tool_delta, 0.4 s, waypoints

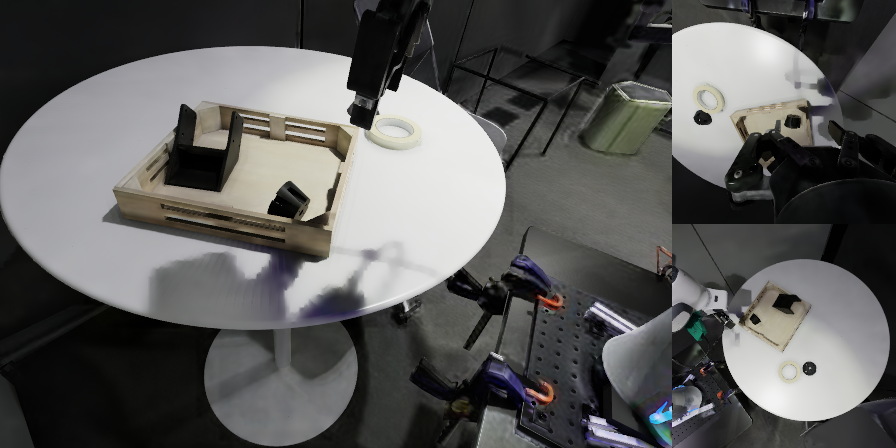R 56 165 353, -8 99 11, -38 7 -92, 75. Camera 384, 6 69 73, 100 -9 0

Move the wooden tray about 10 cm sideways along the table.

R440448523499502493495
